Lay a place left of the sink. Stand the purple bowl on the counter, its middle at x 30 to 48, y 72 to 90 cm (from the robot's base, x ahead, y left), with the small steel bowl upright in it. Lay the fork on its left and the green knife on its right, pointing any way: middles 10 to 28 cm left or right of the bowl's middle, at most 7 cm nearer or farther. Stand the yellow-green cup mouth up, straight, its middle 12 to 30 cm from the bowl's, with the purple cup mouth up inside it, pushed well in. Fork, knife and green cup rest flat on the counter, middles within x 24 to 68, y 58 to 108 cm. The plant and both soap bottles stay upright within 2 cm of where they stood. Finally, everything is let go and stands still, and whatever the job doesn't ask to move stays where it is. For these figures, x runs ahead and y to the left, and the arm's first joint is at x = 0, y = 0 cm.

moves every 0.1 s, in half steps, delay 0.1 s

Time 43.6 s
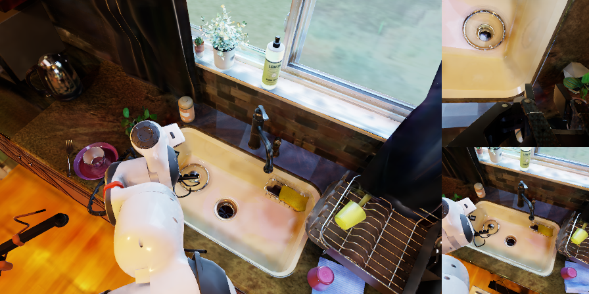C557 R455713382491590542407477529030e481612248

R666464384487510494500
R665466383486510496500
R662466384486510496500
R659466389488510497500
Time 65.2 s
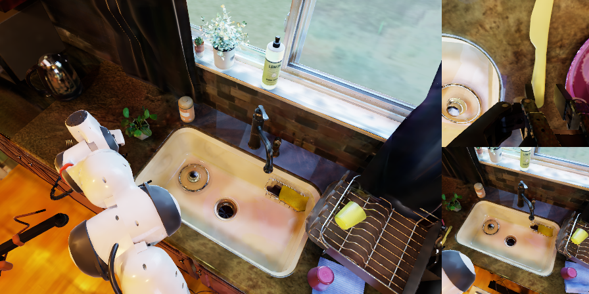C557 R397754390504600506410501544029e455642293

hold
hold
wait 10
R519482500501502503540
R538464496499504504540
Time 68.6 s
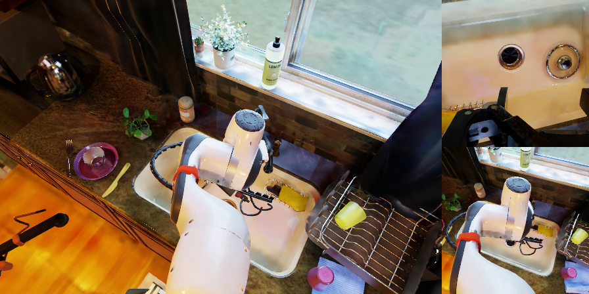C557 R508709354484598510425482564080e490611236

R660476437500508512500
R662476446500508512500
R668478454500506512500
R673482462498506511500
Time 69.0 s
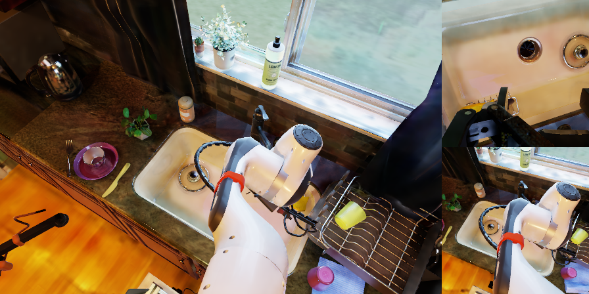C557 R533706343479597512430477567080e493611232

R679492471496506509500
R683500476495506508500
R688508482495506508500
R692512484493506507500
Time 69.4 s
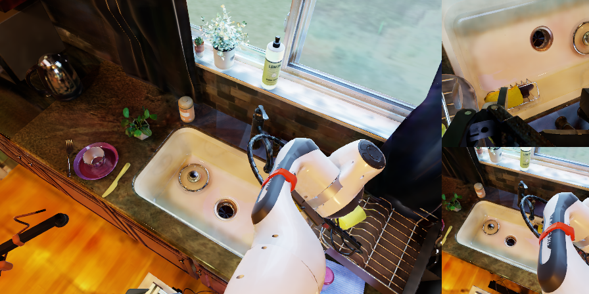C557 R561704335474595516436470570080e498612241

R696518489491506506500
R699522491491504506500
R699530496491504506500
R702536498490504505500
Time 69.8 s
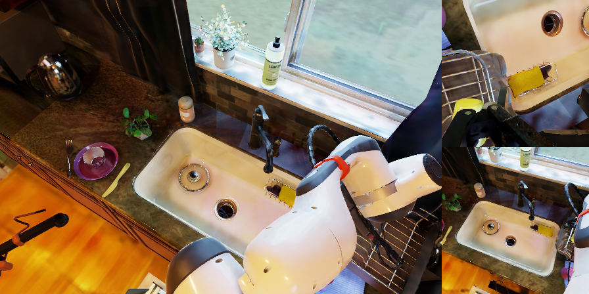C557 R588706331470593520442466574080e507618259

R701544500488502507500
R700550501488502507500
R660582511488500507500
R620614521490498505500
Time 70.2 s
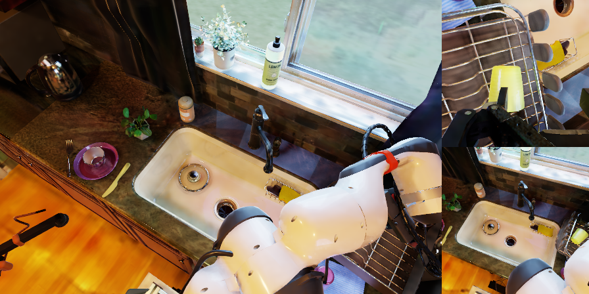C557 R615712329468592521447464577080e523632274

R562616526490494505500
R521600530491494503500
R504554527493494500500
R506518520495496497500
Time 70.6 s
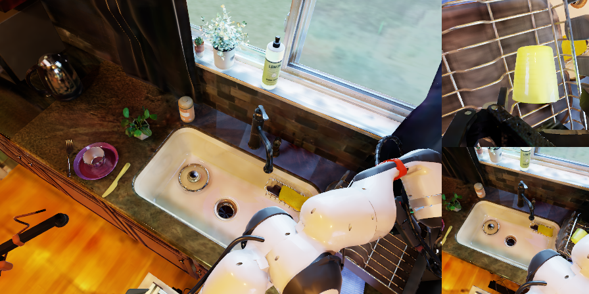C557 R621730331463591518448464578080e534645280

R510496514499496494500
R512490510499498494500
R509494508
R509496508
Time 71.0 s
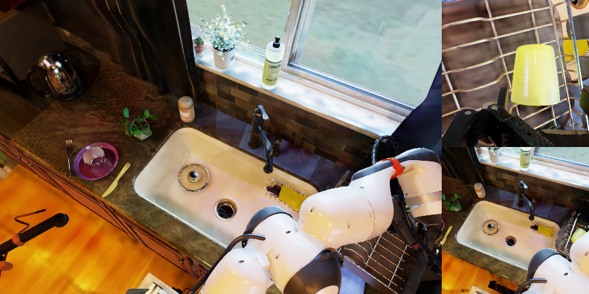C557 R621730332464592518448464577080e534646281

R508498505
R507500504
R504504501
R503506499
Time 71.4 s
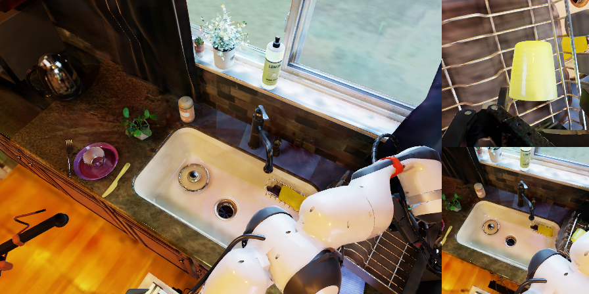C557 R622729332465592518447465577080e534646281

R501506498
R501506498
hold
hold
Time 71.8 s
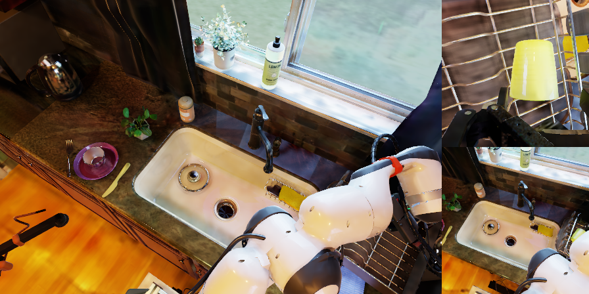C557 R622729333465592517446465577080e534646281

hold
hold
hold
hold
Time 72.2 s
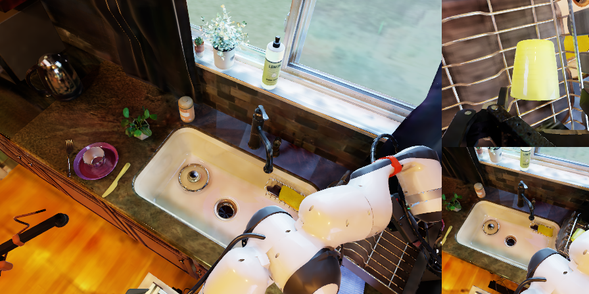C557 R622730332465592517446466577080e535647282

hold
R495518504
R489538510499498502500
R485554512
R481564514
R477564514
R473558511
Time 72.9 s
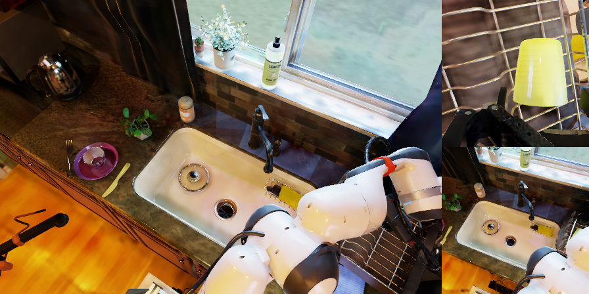C557 R621738334466593514446468578080e534649284

R471552512
R469550511506500502500
R471544512508500503500
R472542510508500503500
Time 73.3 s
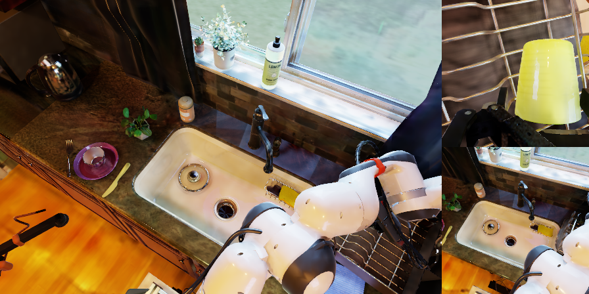C557 R619745335466593513446469578080e533650286

R477528509508498503500
R481518507508498503500
R484514502508498503500
R487510501508498503500
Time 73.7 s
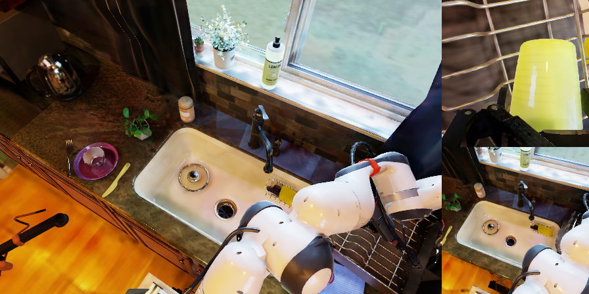C557 R618748336466593513446470578080e533650287

R488510500508500503500
R488510500508500503500
R488508500508500503500
R492504497506500502500
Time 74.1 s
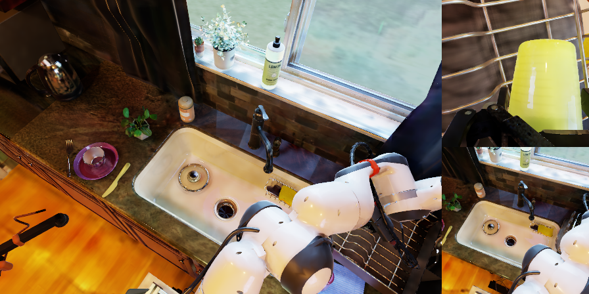C557 R617749337465593514446468577080e532650287

R495498497
R499494494
R499494494
R501494496
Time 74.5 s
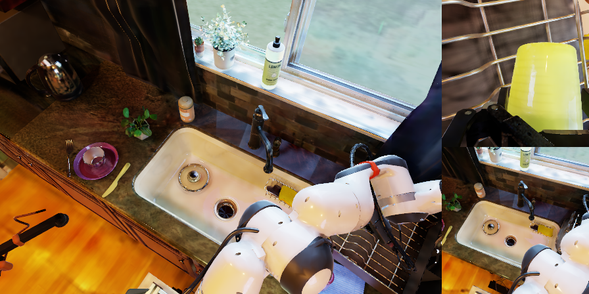C557 R616749336465592516446466577080e532649286

R501496498
R503496499
hold
R503498499500500500460
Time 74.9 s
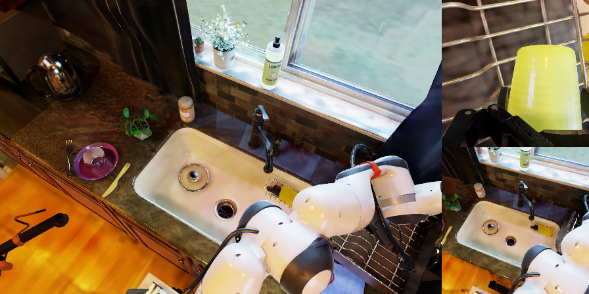C557 R616749336465592517446466577080e532649286

R503498499498498499460
R502498501498498499460
R499498504498498499460
R498498506500498500460
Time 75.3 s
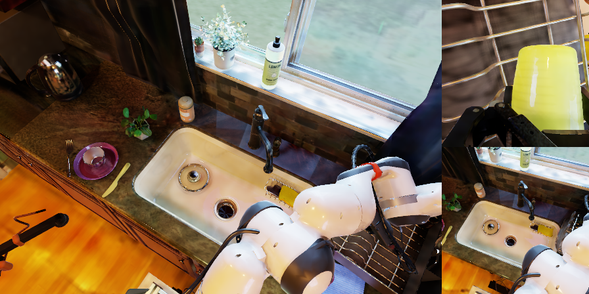C557 R616749335465592517446466577070e532649286

R498498506500498500460
R498498506
R499498504
hold
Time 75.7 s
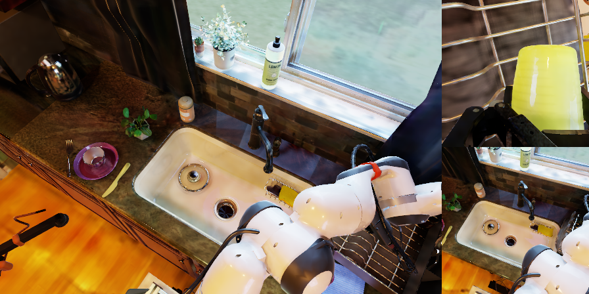C557 R616749336465592517446466577070e532649286

hold
R508480498
R514462493
R518430490
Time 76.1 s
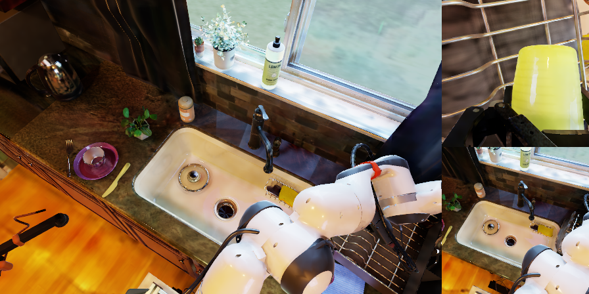C557 R617748337466593516445466576070e532648285

R519402486
R513390484
R506390487497506505490
R498414492497506505490
